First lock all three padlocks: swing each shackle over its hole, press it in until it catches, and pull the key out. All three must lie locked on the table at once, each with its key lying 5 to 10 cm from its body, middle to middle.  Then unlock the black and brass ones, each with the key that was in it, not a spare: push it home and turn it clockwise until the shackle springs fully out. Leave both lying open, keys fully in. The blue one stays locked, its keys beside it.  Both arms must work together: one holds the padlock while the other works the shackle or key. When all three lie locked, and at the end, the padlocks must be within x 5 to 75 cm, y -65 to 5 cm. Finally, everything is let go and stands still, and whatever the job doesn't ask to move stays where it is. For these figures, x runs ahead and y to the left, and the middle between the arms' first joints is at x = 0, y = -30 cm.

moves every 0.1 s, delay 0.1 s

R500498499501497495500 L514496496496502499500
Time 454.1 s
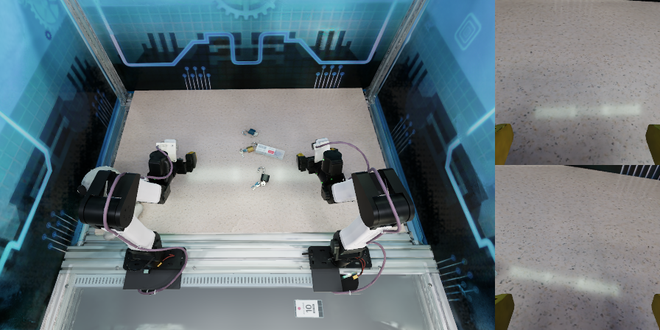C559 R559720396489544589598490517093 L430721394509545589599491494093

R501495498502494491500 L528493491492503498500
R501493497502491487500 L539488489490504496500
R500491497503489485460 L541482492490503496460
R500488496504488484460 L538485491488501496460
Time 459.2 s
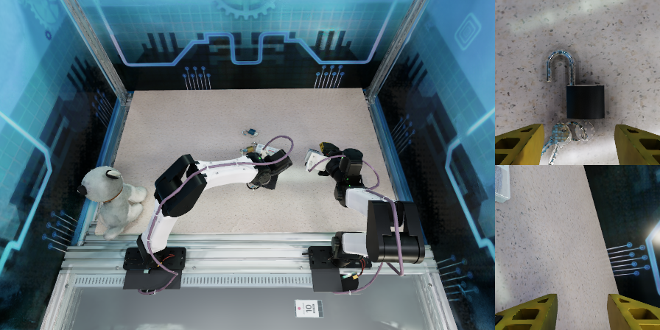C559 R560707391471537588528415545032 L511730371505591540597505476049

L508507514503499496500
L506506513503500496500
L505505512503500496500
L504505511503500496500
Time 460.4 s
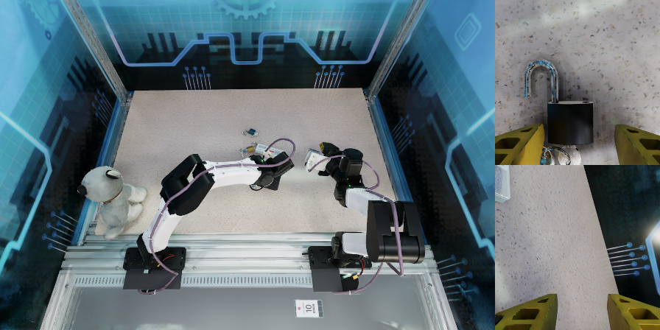C559 R560707391471537588528415545032 L514735373508590542597502476049

L496504505
L497504503
hold
hold
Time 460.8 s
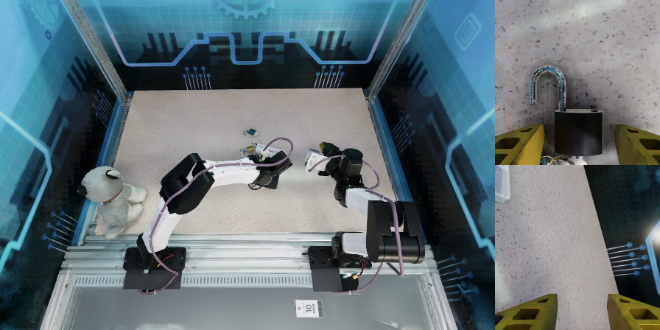C559 R560707391471537588528415545032 L513735374508590543597502477049

hold
hold
hold
L499500499500501501460
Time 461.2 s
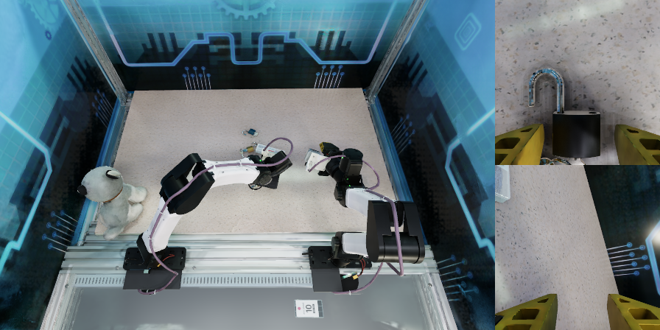C559 R560707391471537588528415545032 L513736375509590543597501477049

L499500499500501501460
L499500499500501501470
L499500499499501501469
L499500499499500501469
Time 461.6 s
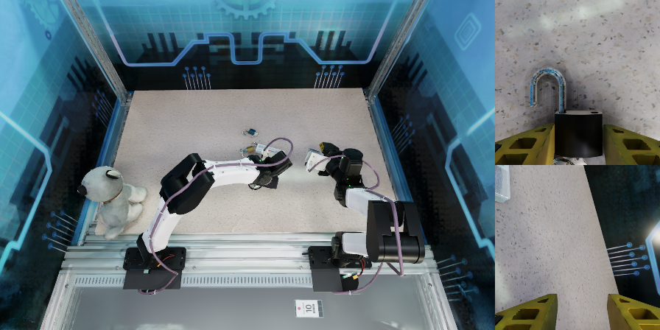C559 R560707391471537588528415545032 L513736375509590543597502477032

hold
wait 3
L499485499
L500470500
L501455500
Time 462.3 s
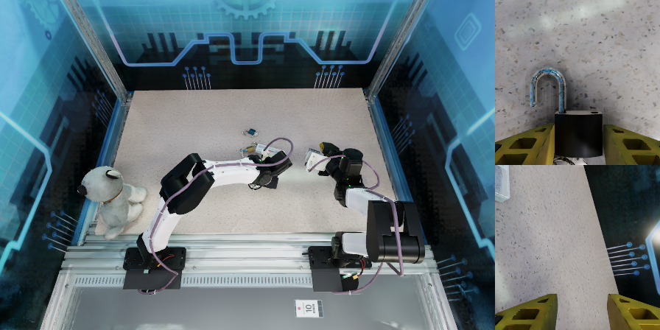C559 R560707392472537588528415544032 L512735374506591541597504477032

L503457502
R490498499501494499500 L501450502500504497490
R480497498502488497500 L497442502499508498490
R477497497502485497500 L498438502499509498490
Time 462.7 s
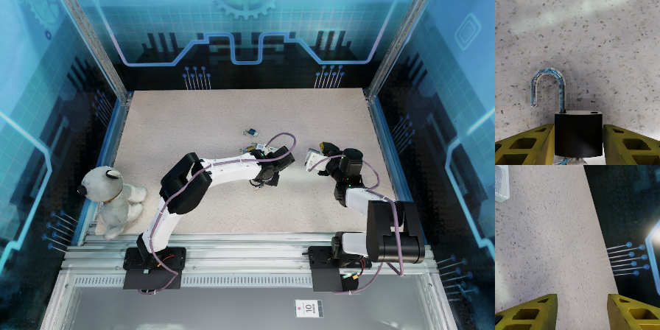C559 R560706392471536588527414544032 L511729374504592539596507474032

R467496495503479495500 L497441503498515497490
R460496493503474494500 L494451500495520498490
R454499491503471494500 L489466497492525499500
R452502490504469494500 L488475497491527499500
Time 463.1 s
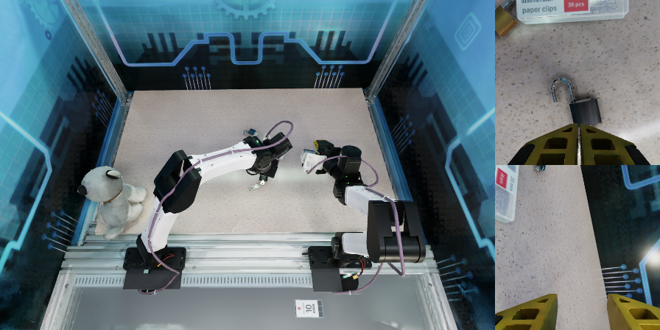C559 R552702392457533584515411543032 L509719377508594534592507461000

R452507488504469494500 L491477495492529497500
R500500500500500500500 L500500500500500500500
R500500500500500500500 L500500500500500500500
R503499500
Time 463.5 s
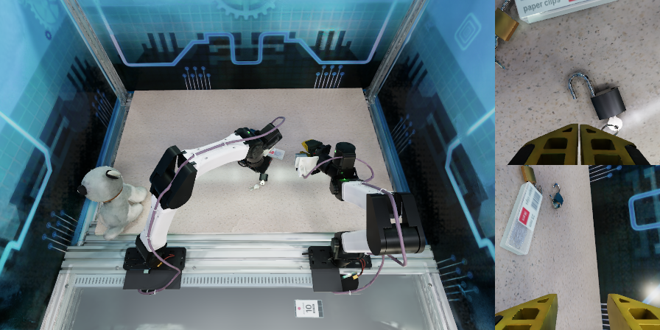C559 R545703391447534578507410544032 L504720379508596528587507451000

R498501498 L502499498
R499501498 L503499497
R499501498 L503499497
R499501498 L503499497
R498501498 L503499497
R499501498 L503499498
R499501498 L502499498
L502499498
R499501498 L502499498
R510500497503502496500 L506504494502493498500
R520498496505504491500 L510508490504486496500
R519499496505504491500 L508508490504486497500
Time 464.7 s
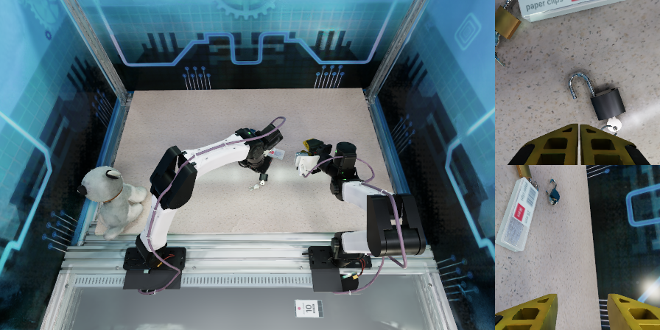C559 R547701391449532580506409541032 L505721377507596528589507454000

R522504494504505490500 L509507494507484495540
R522511493502505489500 L509504500509482494540
R524512493501506489500 L508504501510482494533
R518511494501505491500 L508499503509486494509
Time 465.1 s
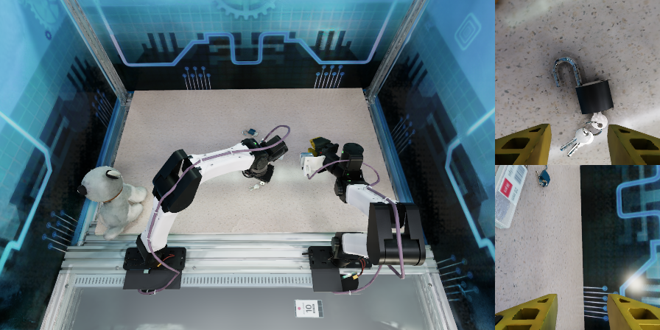C559 R553699391454530584500406534032 L507725373504595531594507466043

R515510495500504492500 L508498504508487494500
R515512494499504492500 L506498505508488494500
R516510495500505492500 L506499504508489495500
R515510495500505493500 L505500502507490495500
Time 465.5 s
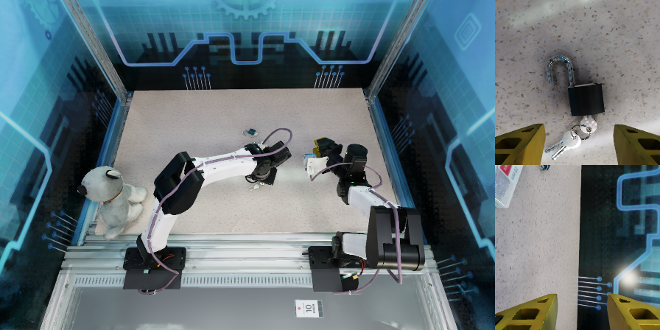C559 R556699391458530586495405531032 L509726372504593535597505475047

R514511494499505493500 L506499503507490495500
R515511494499505493500 L505499503507490495500
R513510495499504494500 L505499504507491495500
R510512495498503495500 L503499504506493496500
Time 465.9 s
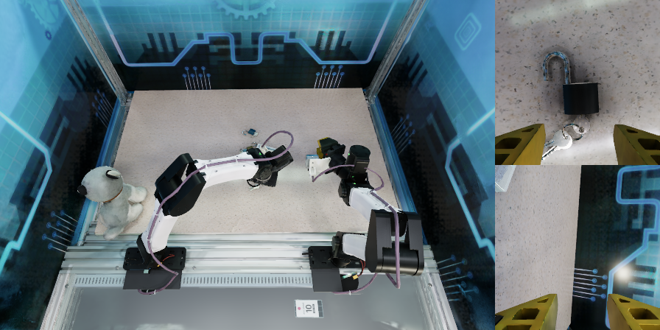C559 R559698391462530587491405529032 L510727371504592538598503482047

R507513495497503497500 L502498505505495497500
R506513495497503498500 L502496505505496498500
R506512495497503498500 L502496505505497498500
R506512495497502498500 L502496505504498498500
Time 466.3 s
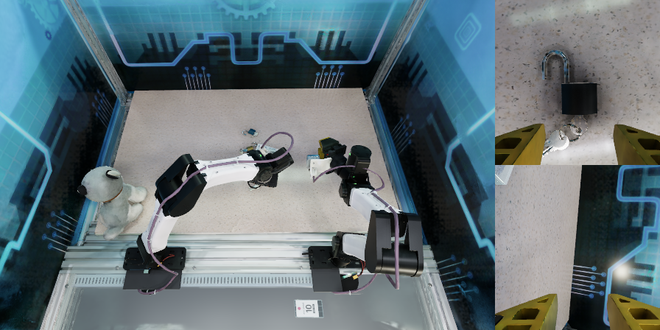C559 R559699390463531587490405530031 L510727371504592540599502485047

R505509497498502498500 L501497504503498499500
R503505498 L501497503
R501503499 L501497502
L501498501
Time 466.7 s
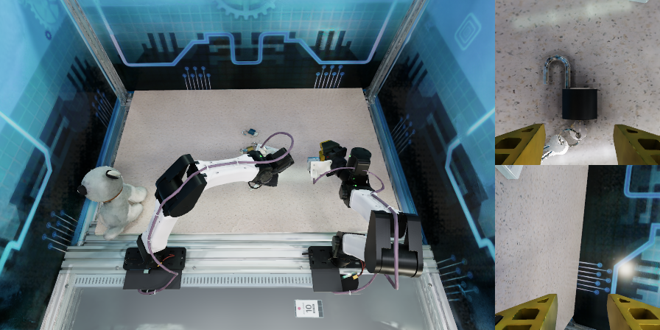C559 R561701389465533588489406531031 L511727372504591542599502487047

L501498500
L501498500
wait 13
L501504504
L502510507
L502514510
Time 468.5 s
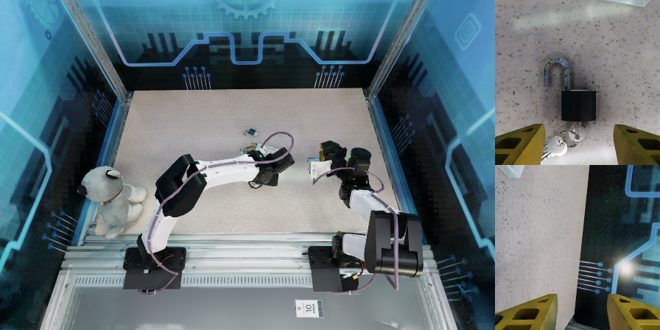C559 R561702389465533588489406532031 L511727372504590543599502487047

L502518512
L502520512
L501521510
L500519509
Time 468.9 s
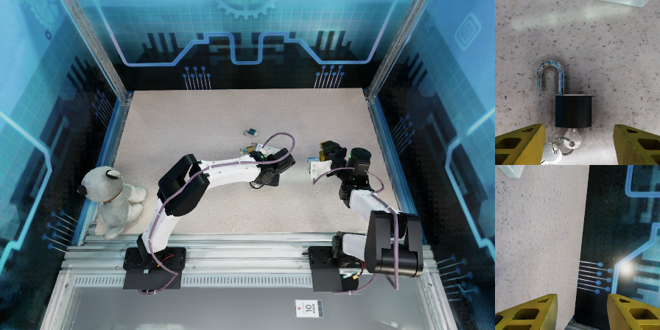C559 R561702389465533588489406532031 L512729373504590543599502487047

L500518508
L499520507
L497521506
L496521505
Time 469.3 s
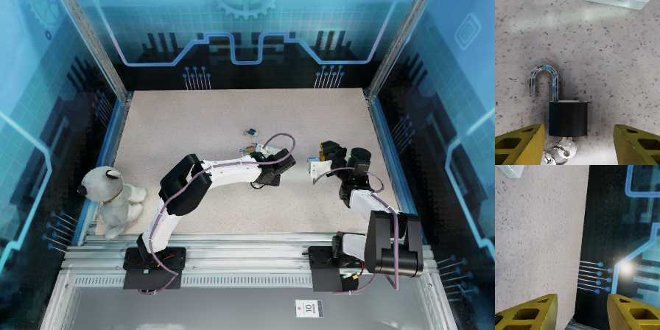C559 R561702389465533588489406532031 L513731374506590544599500487047

L494519504
L493518504
L493518503498501503500
L492518503498501503500
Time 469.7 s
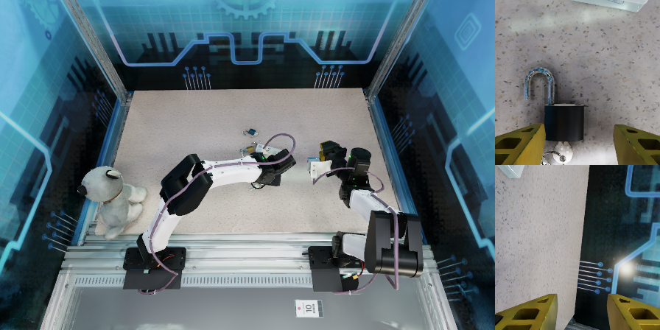C559 R561702389465533588489406532031 L514731374506589544599499487047

L492518503498501503500
L492517502498501503500
L494512500
L498506499
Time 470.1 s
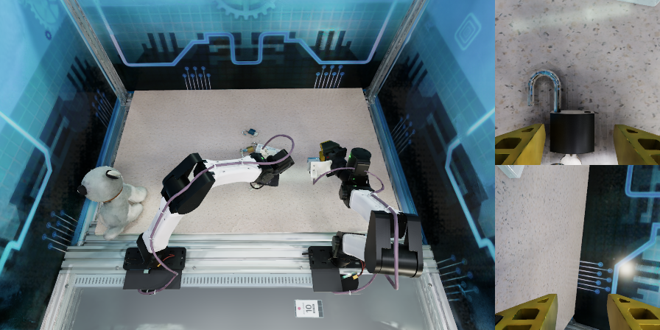C559 R561702389465533588489406532031 L512735375504590543599502486047

L501501499
hold
hold
hold
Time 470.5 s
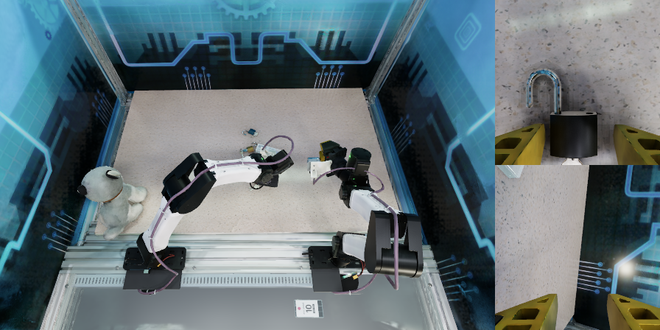C559 R561701389465533588489406531031 L512735375505590543599502486047

hold
L500500499500499500460
L500499499500499500460
L500500499500499500470
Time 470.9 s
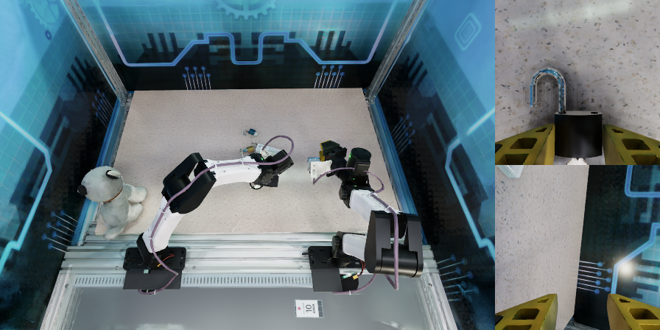C559 R561701389465533588489406531031 L512735375505590543599502486032

L499500499500499500470
L500500499500499500469
L500499500
L500499500
L500499500
L500499500
L500484500
L499470500
L500454501
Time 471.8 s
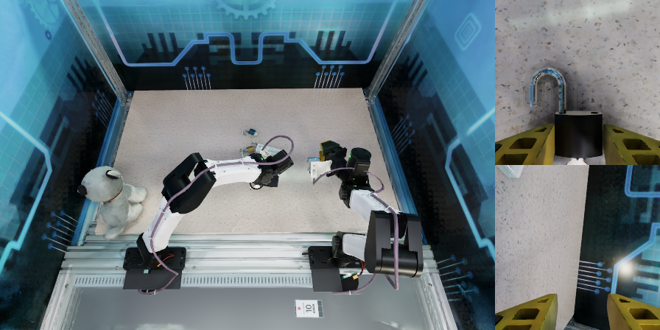C559 R561701389465533588489406531031 L512735375504591542599503486032

L502456502
L501447502501504498490
L496440501499507499490
L496437502499509499490
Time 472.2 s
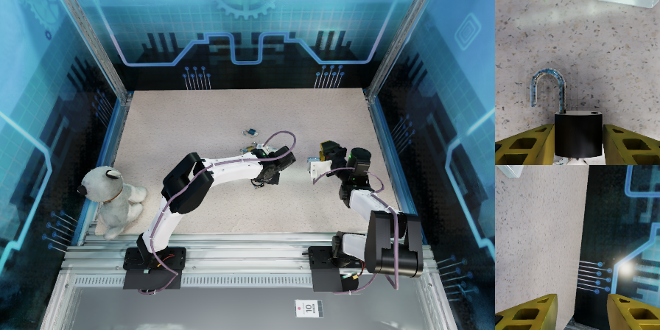C559 R561701389465533588489406531031 L512729375502592540599505485032

L494441504497515499490
L489452503495520501490
R486501499500493501500 L486465501493525502490
R472503497500485501500 L486471500492528501490
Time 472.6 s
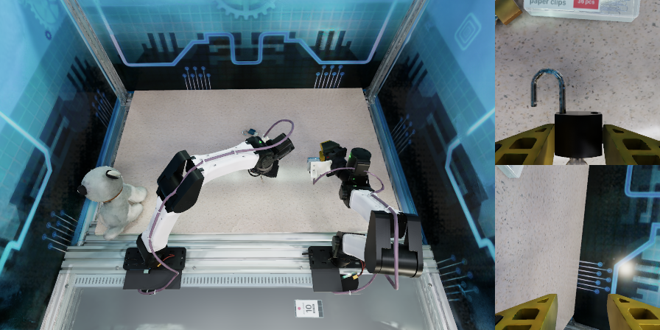C559 R561701389465533588489406531031 L509720377505594534596505472032

R461505496501479501500 L489472499493530499490
R453504495501475500500 L492470499494531497490
R451501496503474500500 L493470498495532495490
R452497497504474500500 L493470498495533494490
